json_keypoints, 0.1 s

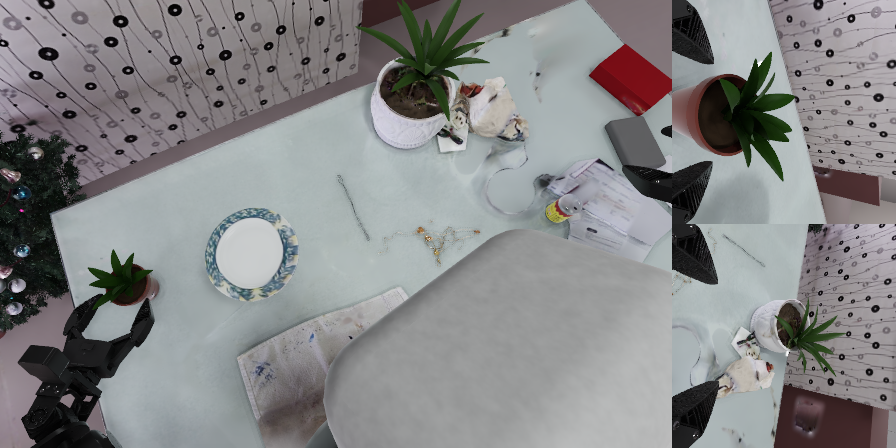R 264 -457 362, 76 28 -59, 34 -94 0, 92. L 395 435 78, 82 -38 -42, -42 -91 0, 92. Camera 152 62 858, 29 -10 -95, -34 -94 0
{"right": {"points": [172.8, -490.7, 432.7, 244.4, -404.4, 362.1, 283.2, -509.9, 361.9]}, "left": {"points": [295.9, 481.0, 128.3, 371.1, 384.4, 77.6, 418.2, 486.4, 77.7]}}

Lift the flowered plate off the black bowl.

{"left": {"points": [285.2, 486.7, 135.2, 360.3, 390.1, 84.2, 407.4, 492.2, 84.2]}}
